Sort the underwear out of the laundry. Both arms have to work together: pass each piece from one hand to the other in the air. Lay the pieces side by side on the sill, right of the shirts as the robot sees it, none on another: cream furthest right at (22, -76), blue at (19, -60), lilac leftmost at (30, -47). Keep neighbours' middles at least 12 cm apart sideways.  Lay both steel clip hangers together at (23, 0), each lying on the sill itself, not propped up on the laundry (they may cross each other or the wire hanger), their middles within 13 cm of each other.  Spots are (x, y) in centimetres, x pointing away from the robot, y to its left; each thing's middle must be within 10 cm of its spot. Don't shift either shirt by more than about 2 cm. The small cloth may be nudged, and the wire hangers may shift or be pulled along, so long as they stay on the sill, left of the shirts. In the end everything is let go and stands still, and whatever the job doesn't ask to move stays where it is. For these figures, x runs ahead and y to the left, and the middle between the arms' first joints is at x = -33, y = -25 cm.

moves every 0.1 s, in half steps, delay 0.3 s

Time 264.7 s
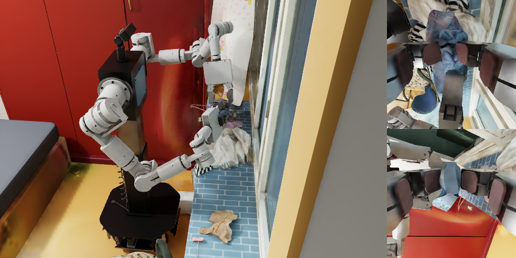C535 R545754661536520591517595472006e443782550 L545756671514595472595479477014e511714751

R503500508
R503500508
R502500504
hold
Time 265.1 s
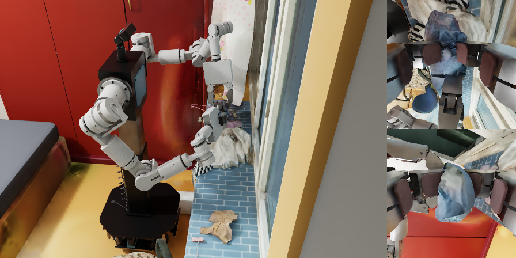C535 R546756664536521591517594472004e443782551 L545756671514595472595479477014e511714751

hold
hold
L498498502500498500528
L498494502500498500528
L498492504500500500535
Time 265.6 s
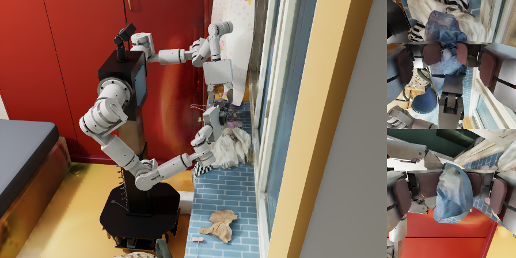C535 R546756664536520591517594472004e443782551 L545756671514595472595479477024e511713751

L498492504502500500528
L500490504500500500536
L500490504500500500527
L504470522500500500512
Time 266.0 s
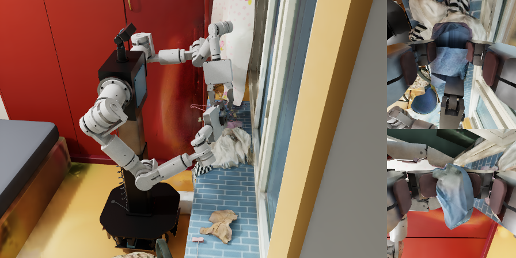C535 R546755664536520591518594472004e443782551 L545755672514595473595480478079e511712752

L510448539
R495502474500502504500 L520464556508512495500
R493502448499502508500 L523486568515524492500
R491504416497504512500 L525516568521530490500
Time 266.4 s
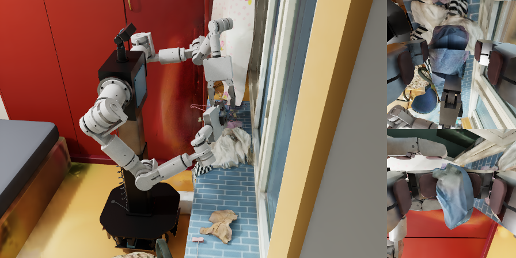C535 R546755664536520591518594472004e443782550 L546749677514595473595480478101e512709754

R489506393495506515500 L527540562523536488500
R488506383495508515500 L524550560525538485500
R487504381496508517500 L522552560525538485500
R487506381496508517500 L520558556525538487500
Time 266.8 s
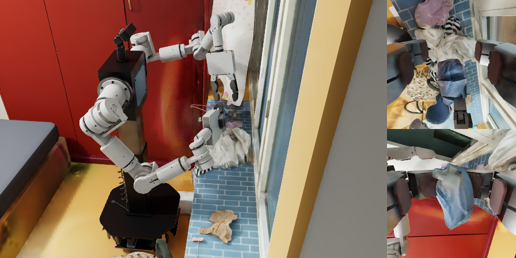C535 R544755648536524590509595471004e442781542 L551751690517597483585477452101e513705760

R489506380495508515500 L518562552525538487500
R489516380496508517500 L512580553517534492494
R490522382496508517500 L508596555510530497494
R488532385494514515500 L504604554508528499495
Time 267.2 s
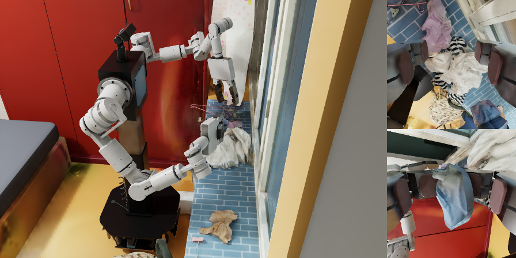C535 R540756623538531587496595468004e439777528 L556763702524597495563481425101e513712768

R488540387491520513500 L499606548508528499495
R489552393489524511500 L497602545508526499495
R489558397487528511500 L496596543508524499500
R486566401485526512500 L497572532506518499500
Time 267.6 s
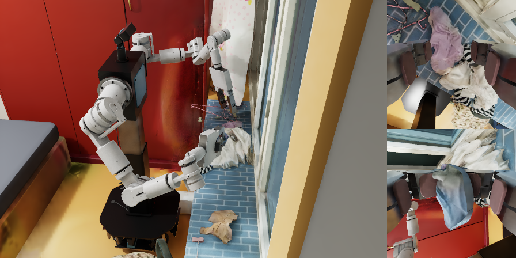C535 R538762598542539582482592465004e431774516 L558784713526596496543485411087e510725780

R486570403487526509500 L496548523504510500500
R488572405487526509500 L499524510
R486574407487526509500 L498506504
R486568423491522507500
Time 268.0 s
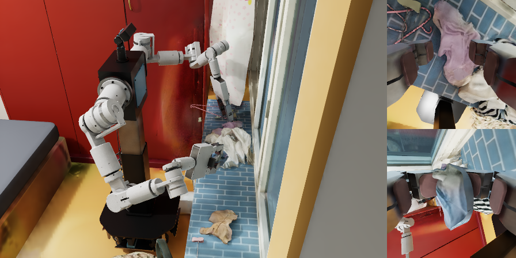C535 R535776577554551567467586461004e416774509 L557800719526596497530488405080e506735789

R484564439493516507500
R482562460496508504500
R479562476
R476550480
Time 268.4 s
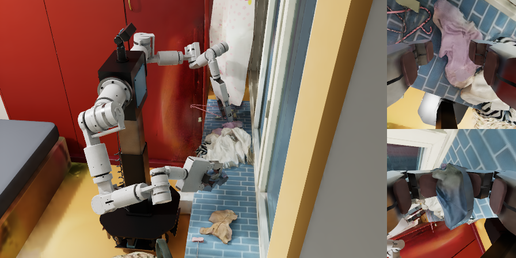C535 R533791560560559554456581461004e402775508 L557801719526596496530488405080e505736790

R474540479
R473532477
R471528477
R471526477
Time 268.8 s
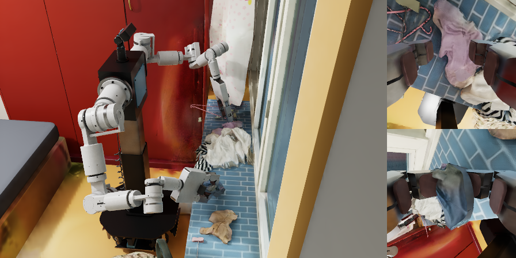C535 R527802553561560553455580461004e392777510 L557801719526596496530488405080e505736790

R473526477
R485514488
R496504496
hold
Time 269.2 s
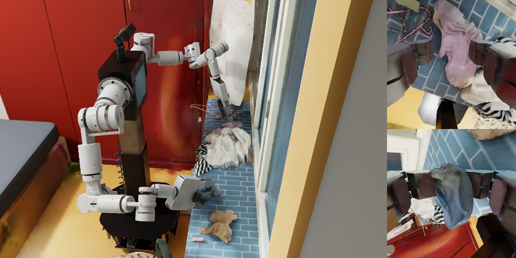C535 R522807549561560553455580461004e387777511 L557801719526596496530488405080e505736790

hold
hold
R498498498498500502524 L506516499500508500500
R498496498496500502524 L512532499500514500500
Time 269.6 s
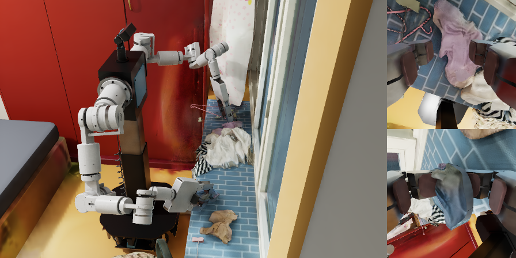C535 R521808549560560553454580461004e385777511 L557801720526596496530488405080e505736791

R498494496496500502532 L512538503500514500500
R496494496498500504524 L512536501500514500500
R498494496498500504530 L508530501500506502500
R498494496496500502525 L504524502
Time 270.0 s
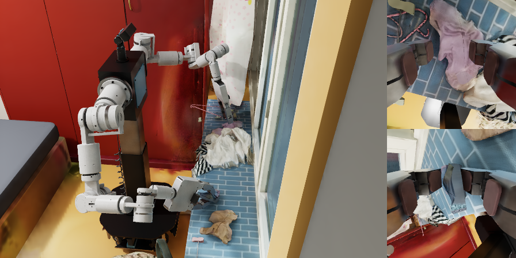C535 R521807548560561552454579460048e386777510 L559806719527596494521488403080e504738792

R487486487495502507516 L504522500
R476476478493502509508 L504522500
R469466471489500509500 L504522500
R464460468489500513500 L506522497
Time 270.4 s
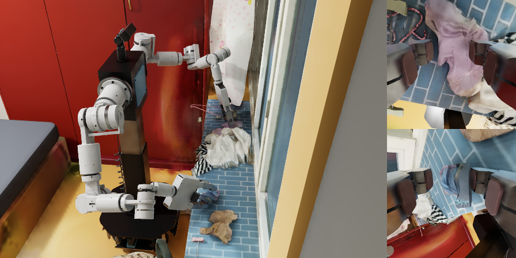C535 R519805547558565550451576458084e387773506 L561811719526596493519488402080e502740794

R487442491498490502500 L502512500
R512428519507482491500
R526422539513480489500
R535416551517476486500
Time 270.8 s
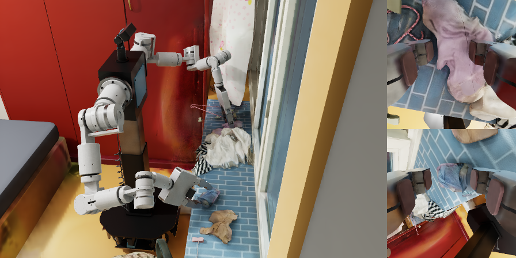C535 R514796543552570548448571453086e392767499 L562815719526596493519488403080e501742794

R535420551517476486500
R533426549515480486500
R526446535511484491500
R517464524507488493500
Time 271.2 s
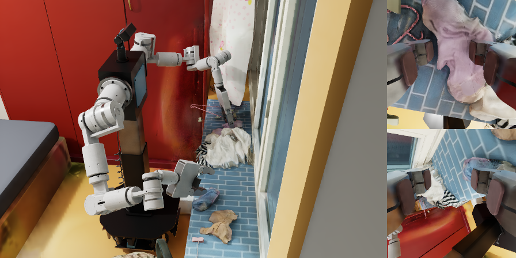C535 R519779553548559564463581453085e404765497 L562815719526596493519488403080e501742794

R509480511504496496500
R504496502
R500500500
hold
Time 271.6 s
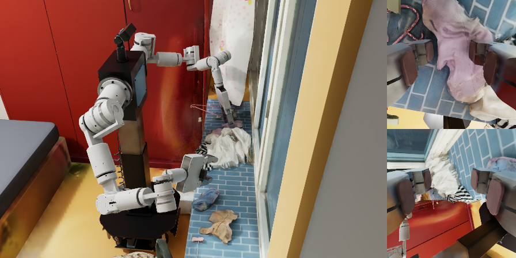C535 R523770559546552572472585456085e413764497 L562815719526596493519488403080e501742794

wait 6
L500500500500500500484
L500500500500500500484
hold
hold
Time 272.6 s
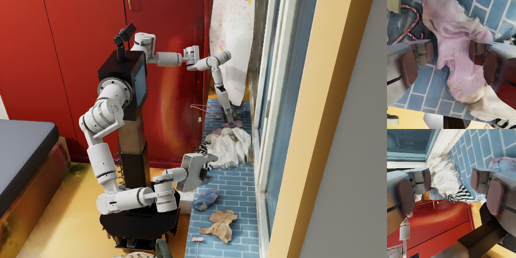C535 R523770559546552572472585456085e413764497 L562815719526596493519488403063e501742794

hold
hold
hold
hold
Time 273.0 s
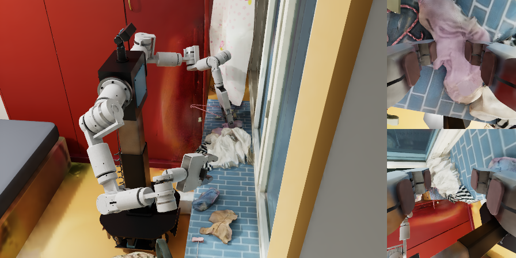C535 R523770559546552572472585456085e413764497 L562815719526596493519488403062e501742794

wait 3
L502506500500500500482
L502510500500500500482
L502510500500500500482
L502506500500500500483
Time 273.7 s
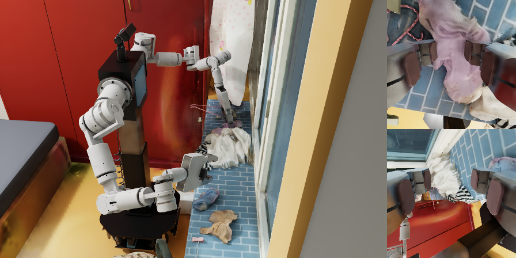C535 R523770559546552572472585456085e413764497 L562816719526596493519488402044e501742794

L502504500
L500504500500500500491
L500506500500500500492
L502506500
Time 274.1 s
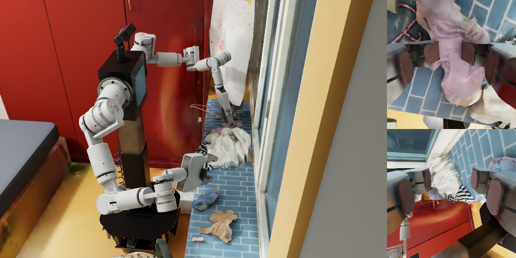C535 R523770559546552572472585456085e413764497 L562817719526596493519488403023e501743794

L502504500500500500505
L500504500500500500493
L500506500500500500492
L502506500
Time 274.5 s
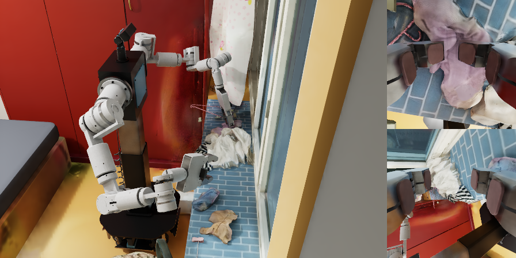C535 R523770559546552572472585456085e413764497 L563818719526596493519488403016e501744794

L502506500
L500504500500500500507
L500502500
hold
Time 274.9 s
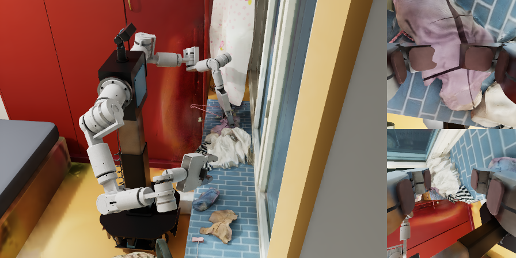C535 R523770559546552572472585456085e413764497 L563819719526596493519488403004e500744794

L502502500
L502504500
hold
hold
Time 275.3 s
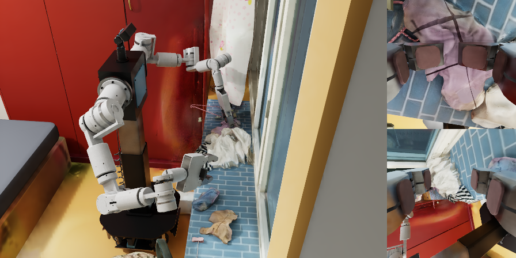C535 R523770559546552572472585456085e413764497 L563820719526596493519488403004e500744794

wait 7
R501496514502498500500 L498480500
R503492530506496497500 L496458502
R508486559512494495500 L498442502
R511480583515494492500 L498434500
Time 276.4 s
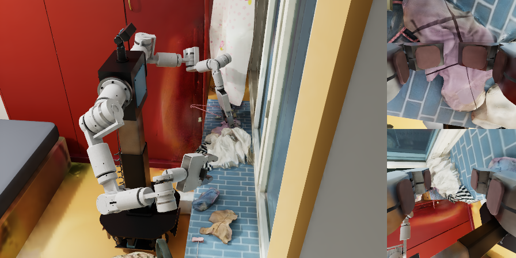C535 R523770560545552572472585456085e414765499 L562820720525597494519489402004e501743794

R510476599517492492496 L498416498
R511474609519488492500 L498400496
R512472613521488490500 L499390494
R512472615521490490500 L499384492
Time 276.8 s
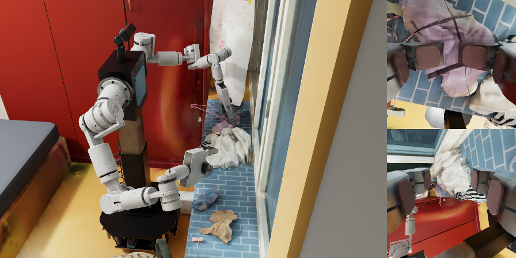C535 R526766576544542579479591464079e417771506 L561805720525597494519489402004e504736792

R510472616519490492500 L498384484
R510472614519488490500 L496384478
R512472613521488490496 L493396452494508497500
R510472616521490492500 L493406432489518495500
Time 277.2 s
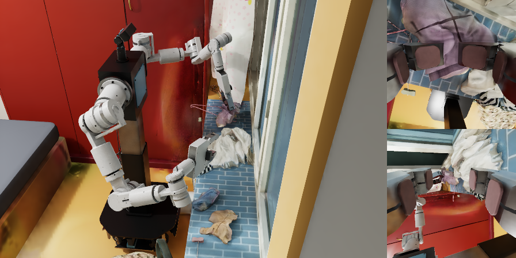C535 R528760600540526588488597477079e421779519 L560781718525597494519489402004e509723787

R509472606517490492500 L491432414485526495500
R508474596517490492500 L489450399481530494500
R507484568514494495500 L487464395479530496500
R502490542508496497500 L487470393481530496500
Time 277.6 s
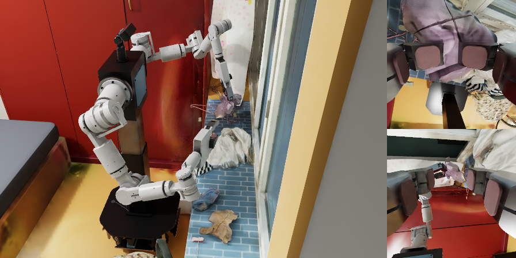C535 R531754624534510593496599490073e426785533 L559761704527595483506481402004e512713781

R500494520 L490474401483526496500
R500500504 L490476407483524496500
L491482433488518497500
L493490456494512499500
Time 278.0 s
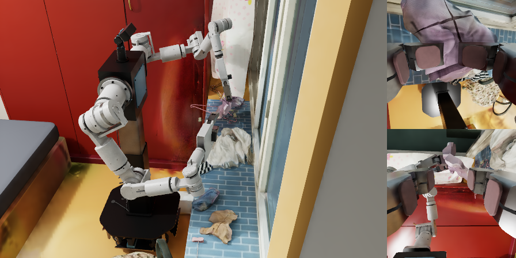C535 R532751634531503595499600497073e428787541 L557754682524590465484468407004e513713776

L498494478498506500500
L497498494
hold
hold
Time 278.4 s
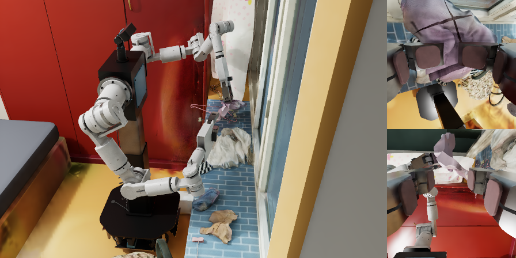C535 R532751634531503595499600497073e428787542 L555752671521588457474462411004e513714773

hold
R502500504497500492500
R505500506494500485500
R507500509491498473500
R509500513488498463500
R512500515487498457500
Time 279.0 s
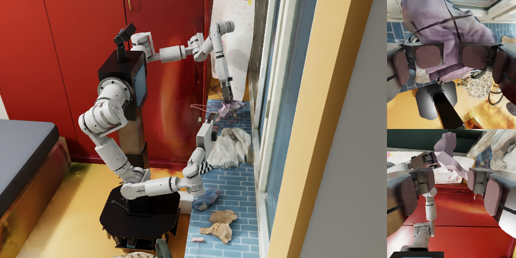C535 R532751634531503595505600495073e429787542 L555752671521588457474462411004e513714772

R514500515485498453500
R514500517485500453496
R512500517485498453500
R512500517485498455500
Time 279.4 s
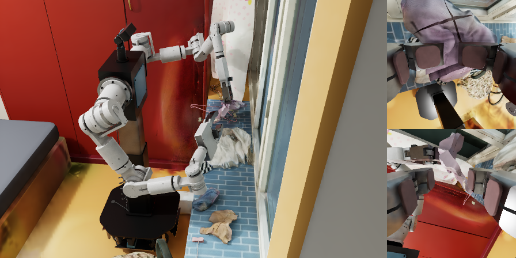C535 R535752637531503595538591485073e431787545 L555752671521588457474462411004e513714772

R512500517485498453500
R513502525490498467500
R517500532494500481500
R519500548497500490500
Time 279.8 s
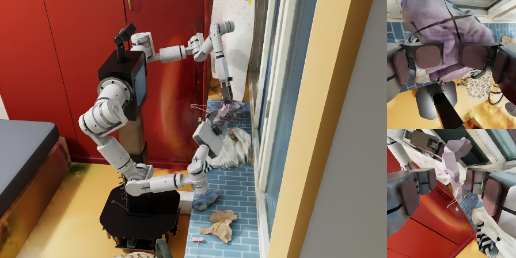C535 R538752641531503595569568475066e433787548 L555752671521588457474462411004e513714772

R519502562
R517502565
R516500561
R510498537500500500481
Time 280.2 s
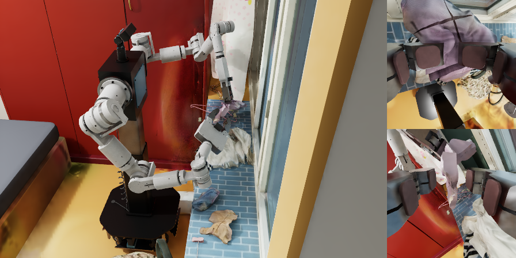C535 R542753651531503595574562474066e436786553 L555752671521588457474462411004e513714772

R504498516500500500481
R503500508500500500480
R501500508500500500480
R503500512500500500487
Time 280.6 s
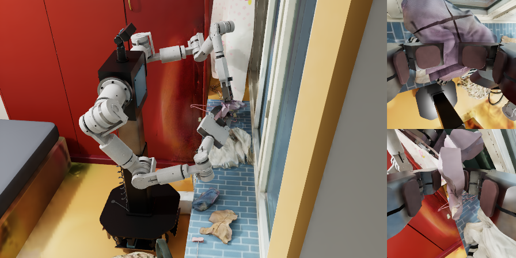C535 R544753659531503595574561474047e438786558 L555752671521588457474462411004e513714772

R506502515500500500483
R503500512
R501498510
R503500508e505496491
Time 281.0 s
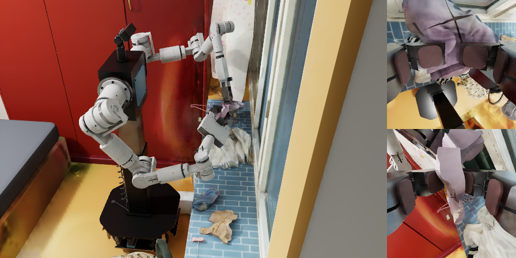C535 R545752662531503595574561474005e438786559 L554751670521588456473462411004e513714772

R503500510e505496489
R502502504
hold
hold
